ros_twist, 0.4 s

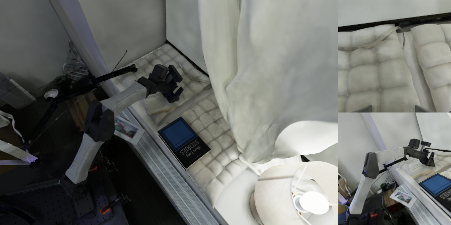R 593 216 88, 77 0 -64, -2 -100 -2, 74. Camera 297 -271 891, 24 43 -87, 88 -48 0

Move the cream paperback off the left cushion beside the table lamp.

twist: {linear: {x: -0.029, y: 0.007, z: 0.000}, angular: {x: 0.00, y: 0.01, z: 0.00}}
gripper: {position: 0.074}
